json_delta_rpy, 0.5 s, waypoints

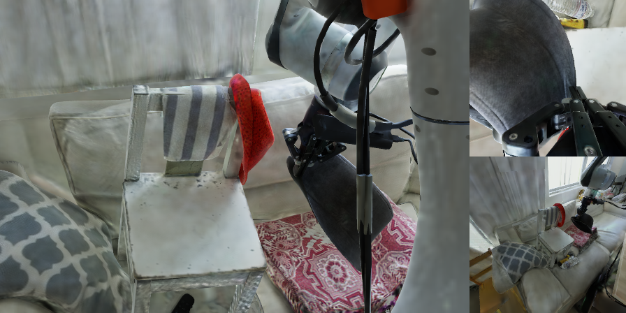R 526 -94 431, 11 29 -95, 21 93 31, 4. Camera -204 349 1153, 71 -30 -63, -39 -92 0

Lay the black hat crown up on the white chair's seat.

{"arm": {"position": {"x": -24.9, "y": 173.8, "z": -39.0}, "rotation": {"roll": -22.5, "pitch": 8.0, "yaw": 4.5}, "grip": 0.00}}
